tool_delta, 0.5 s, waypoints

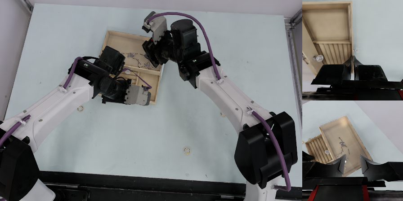R -3 629 367, -66 49 57, 63 -3 77, 50. L -114 694 215, 34 94 3, -17 9 -98, 4. Camera 753, 0 96 28, 100 0 0

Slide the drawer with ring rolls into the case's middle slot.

R470493503502490504499 L500505500497504499496
